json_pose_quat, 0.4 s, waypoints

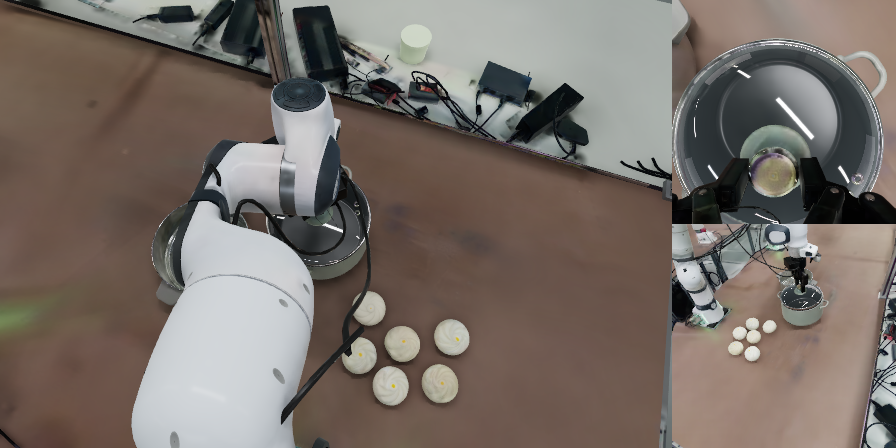R 549 200 198, 0 -1 -100, 76 -64 1, 43. Camera 253 40 953, 34 13 -93, 34 -94 -1
{"arm": {"position": [0.549, 0.200, 0.198], "rotation": [0.006, 0.907, 0.421, -0.003], "gripper": 0.043}}

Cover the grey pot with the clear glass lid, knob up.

{"arm": {"position": [0.553, 0.202, 0.200], "rotation": [-0.002, 0.907, 0.421, -0.001], "gripper": 0.003}}
